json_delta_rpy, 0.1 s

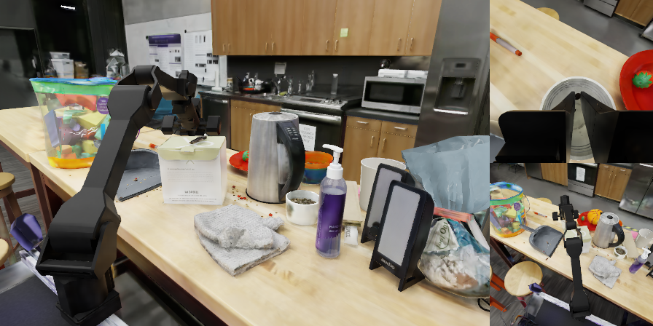R 569 309 108, 61 33 -72, 47 -88 0, 5. Camera -163 -399 362, 78 54 -33, 57 -82 -1

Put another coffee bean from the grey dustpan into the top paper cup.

{"arm": {"position": {"x": 0.0, "y": 0.3, "z": -0.4}, "rotation": {"roll": 0.1, "pitch": 0.0, "yaw": 0.1}, "grip": 0.23}}
